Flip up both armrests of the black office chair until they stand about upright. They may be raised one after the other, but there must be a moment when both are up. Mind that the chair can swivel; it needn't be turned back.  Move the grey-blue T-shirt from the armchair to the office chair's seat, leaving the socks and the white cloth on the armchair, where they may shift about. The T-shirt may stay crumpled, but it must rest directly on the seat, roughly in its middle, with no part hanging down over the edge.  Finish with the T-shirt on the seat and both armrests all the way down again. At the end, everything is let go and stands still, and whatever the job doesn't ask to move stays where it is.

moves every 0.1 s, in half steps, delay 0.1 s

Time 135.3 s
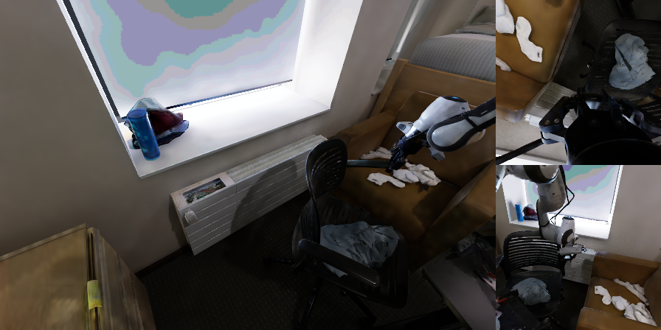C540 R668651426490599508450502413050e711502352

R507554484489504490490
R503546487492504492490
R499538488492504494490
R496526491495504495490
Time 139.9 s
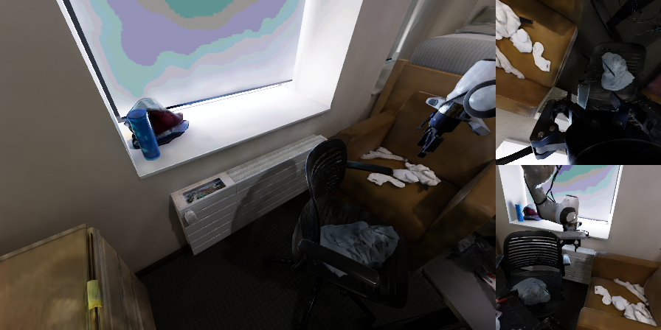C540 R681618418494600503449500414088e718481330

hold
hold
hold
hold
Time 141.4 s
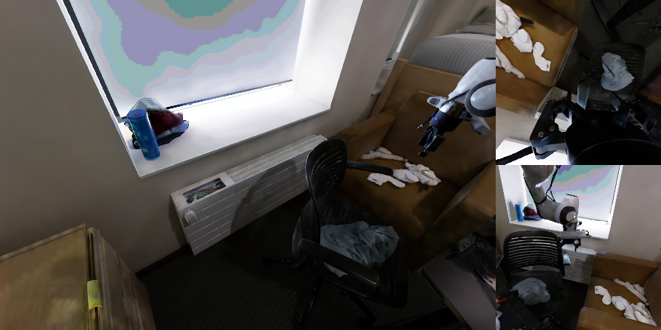C540 R681618418494600503449500414088e718481329

done
